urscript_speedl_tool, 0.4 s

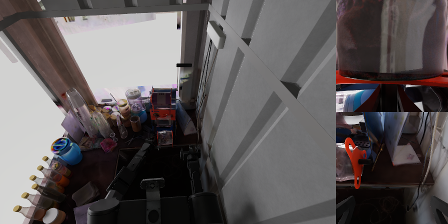R 131 1041 557, -6 38 92, 100 -2 8, 99. L -144 1125 709, 40 23 89, 2 97 -26, 18. Camera 1188, -2 75 67, 100 3 0

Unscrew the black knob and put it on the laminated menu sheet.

speedl(in_tool([0.027, -0.081, -0.035, 0.09, 0.02, -0.02]), a=5) # right
rq_move(2) # right
speedl(in_tool([0.020, -0.003, -0.104, 0.29, 0.07, -0.37]), a=5) # left
rq_move(255) # left
